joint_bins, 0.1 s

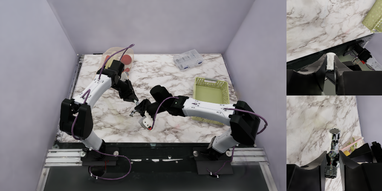R joints 57 89 58 -9 -31 -90, 192 93 166, -8 83 -55, 36 54 76, 24. L joints -18 90 72 -54 31 -38, 262 114 165, 8 -56 -83, 23 -79 56, 16. Camera -172 63 918, 52 0 -86, 0 -100 -1

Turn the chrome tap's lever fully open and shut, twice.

129 127 117 149 131 135 0 133 123 113 146 139 118 0
